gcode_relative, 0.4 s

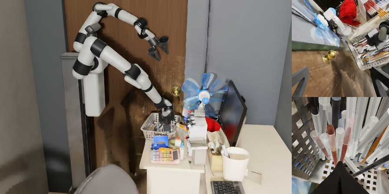R 449 74 55, 16 53 -83, -98 1 -18, 0. L 399 144 493, 56 -1 -83, -52 -78 -34, 89. Camera 497 -1751 909, -10 93 -34, 99 11 0

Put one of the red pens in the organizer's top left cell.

T1 G91 G1 X1.2 Y1.2 Z0.0 A0.3 B0.1 C0.5 S13.0
T2 G91 G1 X0.0 Y0.0 Z0.0 A0.0 B0.0 C0.0 S89.3
